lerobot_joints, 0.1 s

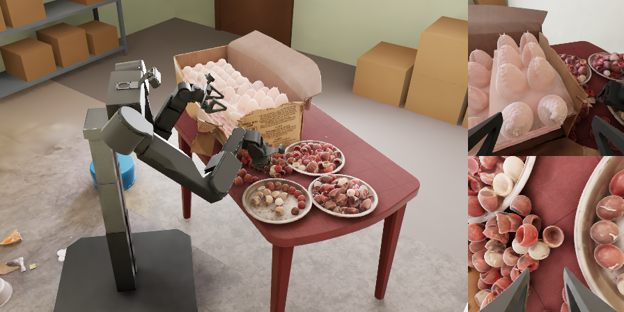R joints -47 1 59 -78 -56 -74 58, 521 34 64, 41 17 -89, -23 -93 -28, 38. L joints 6 -8 6 142 9 2 -80, 360 240 264, 93 1 -37, 0 -100 -1, 99. Camera 172 -1542 1217, 11 82 -56, 99 -13 0
{"right_j1.pos": -47.3, "right_j2.pos": 0.8, "right_j3.pos": 59.3, "right_j4.pos": -78.0, "right_j5.pos": -55.6, "right_j6.pos": -73.7, "right_j7.pos": 58.1, "right_grip.pos": 38, "left_j1.pos": 5.7, "left_j2.pos": -7.8, "left_j3.pos": 5.8, "left_j4.pos": 142.3, "left_j5.pos": 9.1, "left_j6.pos": 2.1, "left_j7.pos": -80.1, "left_grip.pos": 99}

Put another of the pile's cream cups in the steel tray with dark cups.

{"right_j1.pos": -47.0, "right_j2.pos": -0.3, "right_j3.pos": 58.4, "right_j4.pos": -76.3, "right_j5.pos": -55.8, "right_j6.pos": -72.2, "right_j7.pos": 57.1, "right_grip.pos": 37, "left_j1.pos": 5.7, "left_j2.pos": -7.8, "left_j3.pos": 5.8, "left_j4.pos": 142.3, "left_j5.pos": 9.1, "left_j6.pos": 2.1, "left_j7.pos": -80.1, "left_grip.pos": 99}
